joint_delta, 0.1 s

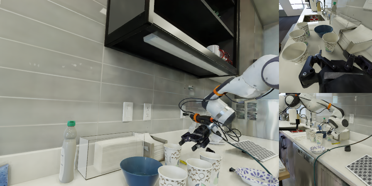R joints -22 39 -14 -87 63 89 49, 640 -157 102, 22 84 -50, 97 -26 -1, 88. Camera 237 531 316, 75 -65 7, -66 -75 6

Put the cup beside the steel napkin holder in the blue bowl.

R508498503491503513498500
